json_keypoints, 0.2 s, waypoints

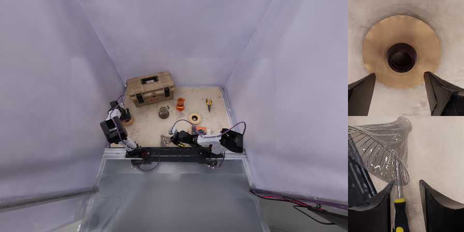R 117 24 50, 32 78 -54, 91 -41 -5, 34. L 299 456 47, 36 13 -92, 34 -94 0, 69. Camera -162 16 961, 48 -1 -88, 0 -100 1
{"right": {"points": [78.0, -69.3, 114.9, 91.9, 35.1, 51.3, 141.2, 12.6, 48.4]}, "left": {"points": [255.4, 440.0, 157.7, 314.1, 414.4, 47.0, 284.1, 497.7, 47.2]}}

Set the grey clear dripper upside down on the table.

{"right": {"points": [83.2, -58.4, 119.2, 98.0, 48.7, 60.4, 147.4, 26.4, 57.4]}, "left": {"points": [261.6, 442.8, 178.2, 326.2, 417.4, 70.6, 296.6, 501.8, 70.1]}}
